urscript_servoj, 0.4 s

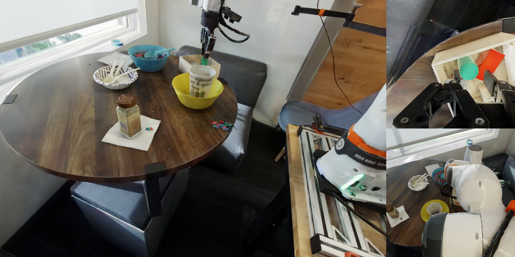R joints -16 22 -12 -105 7 127 -65, 570 -294 80, 1 1 -100, -53 85 0, 41. Camera 365 513 371, 19 -73 -66, -93 -34 11
servoj([-0.2847, 0.3802, -0.2160, -1.8267, 0.1233, 2.2199, -1.1322])
rq_move(138)

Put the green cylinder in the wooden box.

servoj([-0.2785, 0.2991, -0.2272, -1.7292, 0.0830, 2.0357, -1.1025])
